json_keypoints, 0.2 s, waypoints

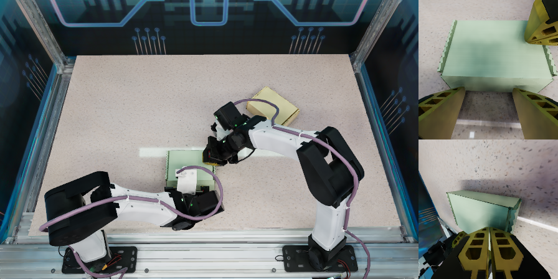R 282 7 52, -2 57 -82, 2 -82 -57, 0. L 200 67 24, 70 2 -71, 2 -100 -1, 76. Camera -163 7 951, 50 -1 -86, -1 -100 0
{"right": {"points": [284.8, -61.5, 150.9, 282.3, 15.3, 58.2, 282.7, -1.1, 46.7]}, "left": {"points": [116.2, 64.2, 109.7, 201.0, 18.8, 23.5, 199.3, 114.5, 24.5]}}

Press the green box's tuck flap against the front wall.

{"right": {"points": [285.0, -59.6, 147.8, 281.9, 16.0, 54.2, 282.1, -0.5, 42.9]}, "left": {"points": [120.4, 63.7, 108.7, 205.5, 18.5, 22.5, 203.3, 114.9, 23.6]}}
